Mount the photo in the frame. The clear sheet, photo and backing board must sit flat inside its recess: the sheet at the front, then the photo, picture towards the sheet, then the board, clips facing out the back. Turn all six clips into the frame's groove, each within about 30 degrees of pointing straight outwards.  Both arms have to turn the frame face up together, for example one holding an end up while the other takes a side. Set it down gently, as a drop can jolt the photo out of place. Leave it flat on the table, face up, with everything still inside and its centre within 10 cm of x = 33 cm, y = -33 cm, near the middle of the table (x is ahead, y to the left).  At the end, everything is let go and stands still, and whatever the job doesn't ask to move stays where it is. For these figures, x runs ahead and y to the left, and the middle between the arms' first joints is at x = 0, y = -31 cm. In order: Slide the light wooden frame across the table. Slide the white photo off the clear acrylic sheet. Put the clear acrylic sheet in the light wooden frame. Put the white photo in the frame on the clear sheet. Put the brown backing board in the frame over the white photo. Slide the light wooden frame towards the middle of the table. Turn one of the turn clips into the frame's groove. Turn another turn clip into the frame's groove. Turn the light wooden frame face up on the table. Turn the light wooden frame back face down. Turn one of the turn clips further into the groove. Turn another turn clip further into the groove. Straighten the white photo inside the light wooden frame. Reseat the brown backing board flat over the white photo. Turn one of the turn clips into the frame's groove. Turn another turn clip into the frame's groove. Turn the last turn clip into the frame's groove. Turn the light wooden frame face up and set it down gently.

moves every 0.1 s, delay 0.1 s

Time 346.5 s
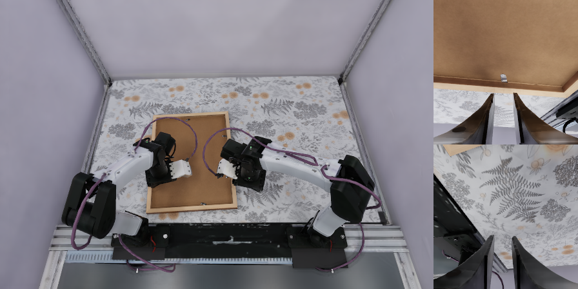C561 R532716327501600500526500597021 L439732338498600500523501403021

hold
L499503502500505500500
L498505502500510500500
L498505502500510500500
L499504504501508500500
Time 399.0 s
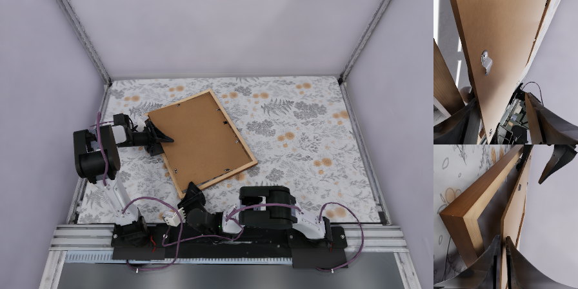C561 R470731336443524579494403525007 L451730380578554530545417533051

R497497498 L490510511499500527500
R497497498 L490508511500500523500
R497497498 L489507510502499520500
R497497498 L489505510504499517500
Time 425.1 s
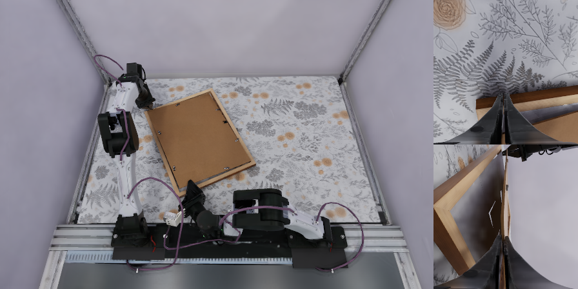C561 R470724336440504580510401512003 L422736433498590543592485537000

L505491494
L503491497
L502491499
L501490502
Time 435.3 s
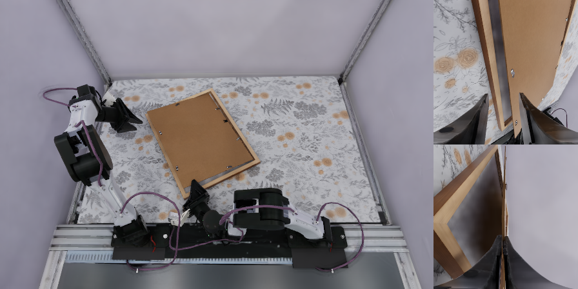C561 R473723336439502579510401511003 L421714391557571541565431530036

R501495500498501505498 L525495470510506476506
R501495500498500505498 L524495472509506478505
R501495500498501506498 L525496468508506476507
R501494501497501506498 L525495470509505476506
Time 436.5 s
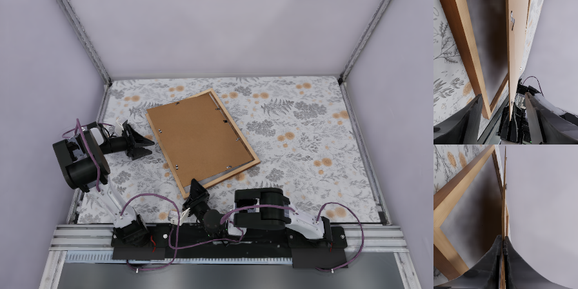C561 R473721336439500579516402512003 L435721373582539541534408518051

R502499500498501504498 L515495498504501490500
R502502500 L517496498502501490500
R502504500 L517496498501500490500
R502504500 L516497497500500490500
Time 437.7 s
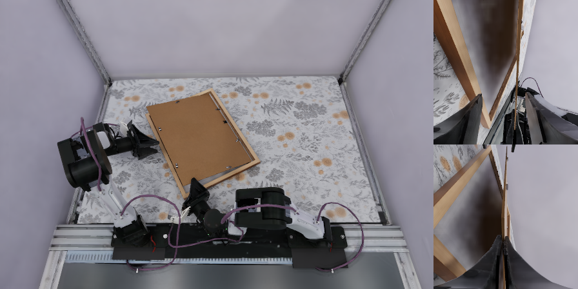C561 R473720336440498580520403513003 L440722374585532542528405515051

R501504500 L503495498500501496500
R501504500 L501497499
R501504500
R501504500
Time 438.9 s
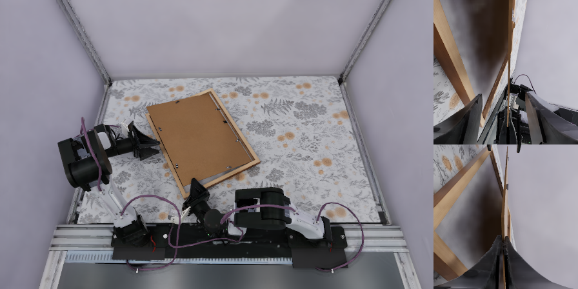C561 R473721336439499580520403513003 L441721373586529541524404515051

L506502505501500500500
L513502509501500498500
L519503512501500497500
L522504511501500495500
L521503512501499494494
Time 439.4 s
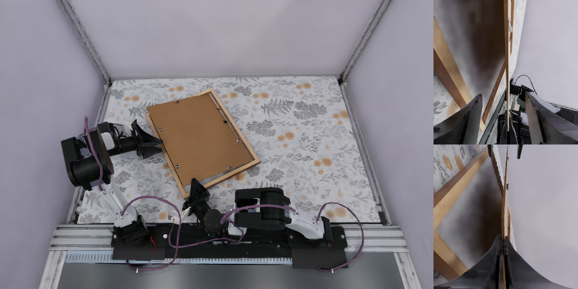C561 R473721336439499580520403513003 L446722376587528540524404514051

L518501513501498494494
L512499511501498495495
L507499507501499496500
L502499504500499497484
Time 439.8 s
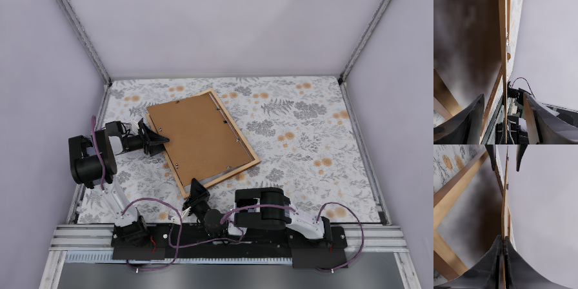C561 R473721336439499580520403514003 L450722379588524542521403513046

L502501500499499497485
L502502498499500497488
L502503498
L502503497
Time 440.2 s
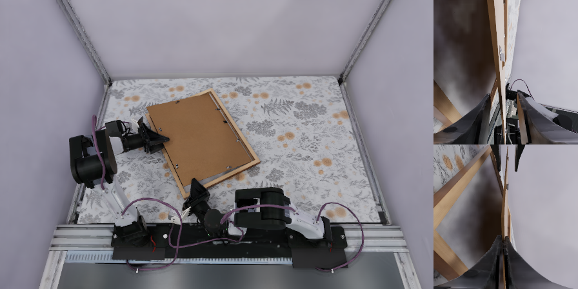C561 R473721336439499580520403514003 L450722380588523542519403513031

L501501498
L501500499500500500485
L500499500500500500485
L500499500500500500488
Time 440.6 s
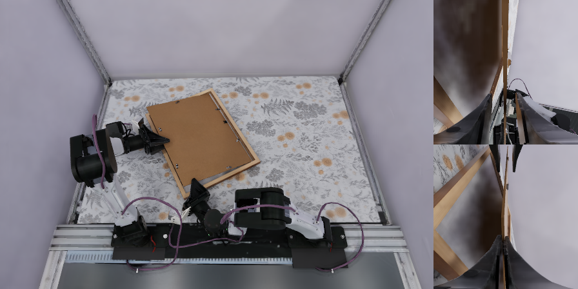C561 R473721336439499580520403514003 L450722379588522542518403513016

hold
hold
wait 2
L500500500500500501484
L500500500500500501484
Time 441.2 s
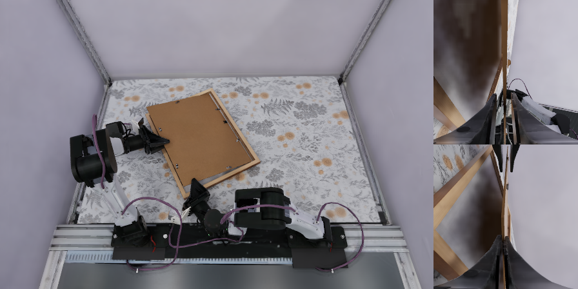C561 R473721336439499580520403514003 L450722379588522542518403513009

L500500500500500500491
hold
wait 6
R500500500500500500526
R500500500500500500526
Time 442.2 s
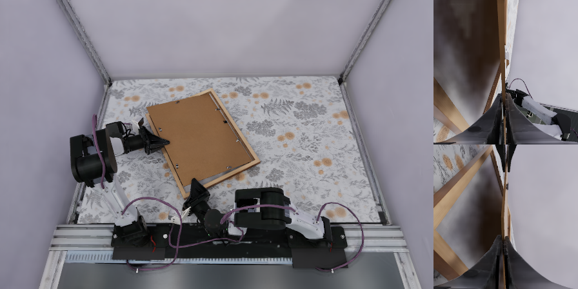C561 R474721336440499580520403514005 L450722379588522542518403513003

R500500500500500499523
hold
R498499499501498498500
R498499499501498498500
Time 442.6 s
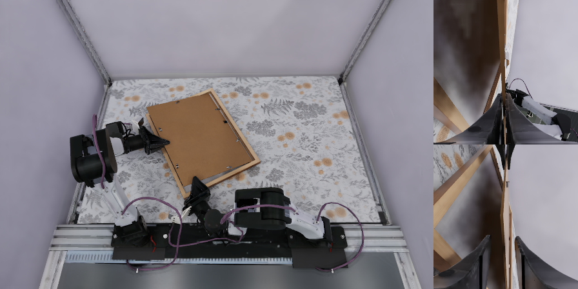C561 R474721337441499580521403514028 L450722379588522542518403513003

R498499499501498498500
R506499488496499495500
R514498478491499493500
R518495474487499491500
R516490474485499492500
R515492485485501491500
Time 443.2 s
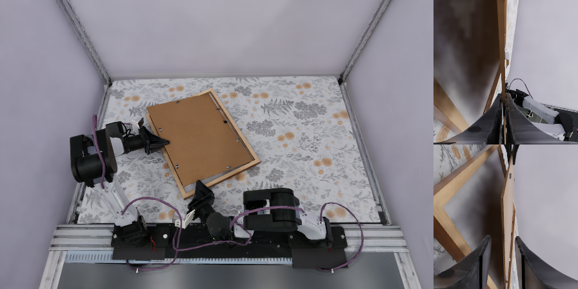C561 R478718331438507578518404523028 L450722379588522542518403513003

R518501494485502488500
R519506499485502485500
R520506501485501484500
R520504504485500484500
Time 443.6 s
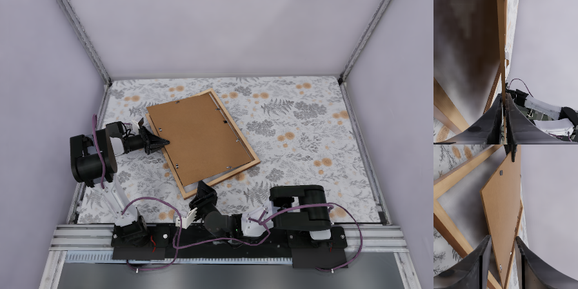C561 R482713329440522577513408537028 L450722379588522542518403513003

R520501505484500485500
R521499507484500485500
R520496508483499485500
R523493514482499484500
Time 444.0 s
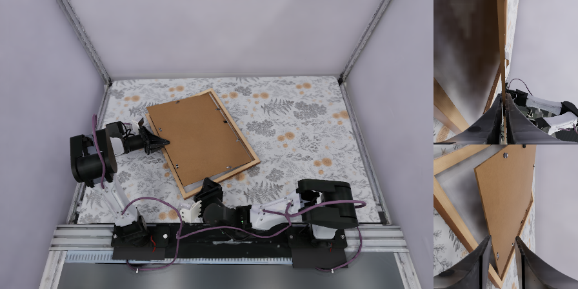C561 R487711332442536573506412547028 L450722379588522542518403513003

R528493519481498482500
R532497526484498481500
R534501528486496480500
R534505529488495480500
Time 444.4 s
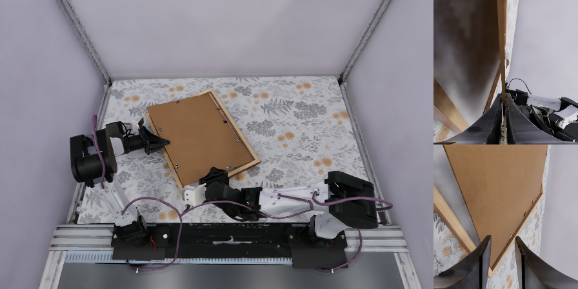C561 R494708341448551568499420559028 L450722379588522542518403513003

R525505519490494483500
R523500519491493484500
R522496521492493485500
R526493528492493485500
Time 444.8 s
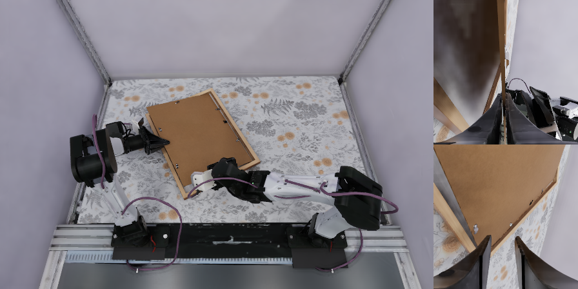C561 R502710350455564562486426566028 L450722379588522542518403513003

R523492524494495487500
R521496524493494487500
R519499524492493486500
R521502530490493485500
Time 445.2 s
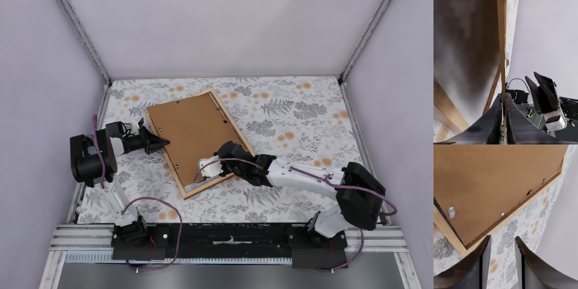C561 R508708360459570558480431569028 L450722379588522542518403513003

R519505525491495486500
R517512524489494485500
R514516524487493485500
R512517531486494485500
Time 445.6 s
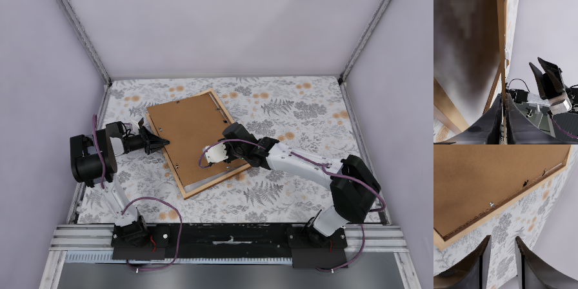C561 R513708371465577553473437573028 L450722379588522542518403513003

R513514525488496487500
R513515522488496487500
R511516522486495487500
R508517525486495487500
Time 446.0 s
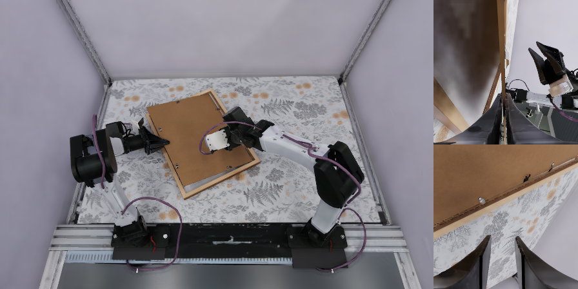C561 R515711382472583548468445577028 L450722379588522542518403513003

R510518528486496488500
R514519521486497488500
R512516514486496489500
R510513507488496490500
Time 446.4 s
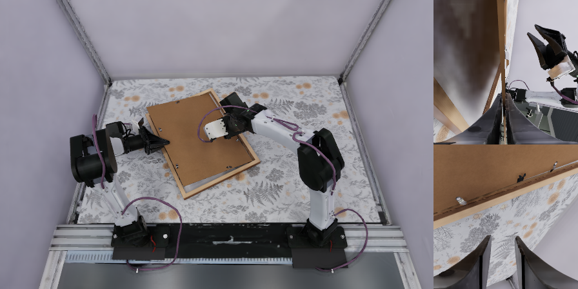C561 R517715396478589541464454581028 L450722379588522542518403513003

R509511503488496491500
R509511500489497492500
R509510500489498493500
R509510498490498493500
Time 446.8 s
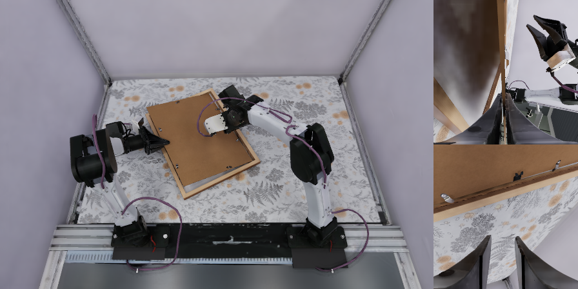C561 R517717399481591538462458582028 L450722379588522542518403513003

R510509498490498493500
R510509498491498493500
R509509498491498494500
R509508496491498494500
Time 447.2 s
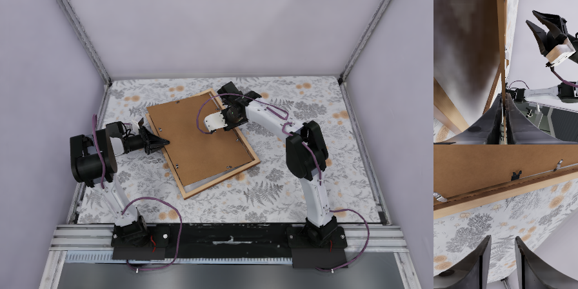C561 R517718402483592535460461583028 L450722379588522542518403513003

R509507494491498495500
R508506491492498495500
R507506489493498496500
R507506489493498496500
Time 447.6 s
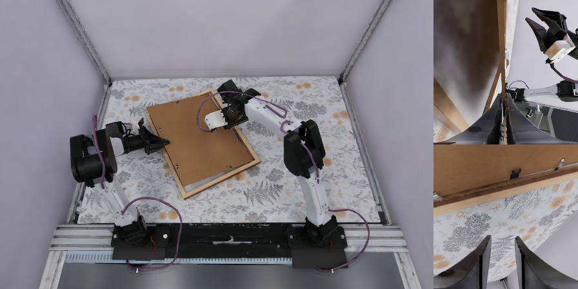C561 R518718403484593534460463584028 L450722379588522542518403513003

R507505490493498496500
R506505490494499496500
R505504492495499497500
R505504493496500498500
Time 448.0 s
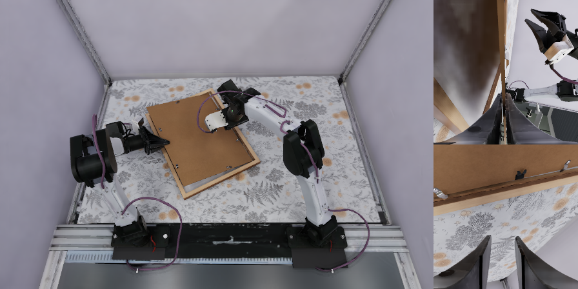C561 R519719402486594530458466584028 L450722379588522542518403513003

R503503496497500499500
R502501498
hold
hold
